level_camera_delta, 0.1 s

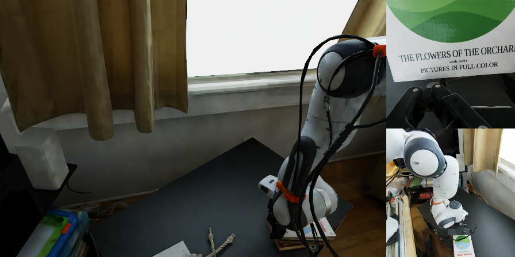R 337 841 527, 0 100 0, -7 0 -100, 68. Camera 862, 4 60 80, 100 -6 0

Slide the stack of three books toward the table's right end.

R497502500500500500501
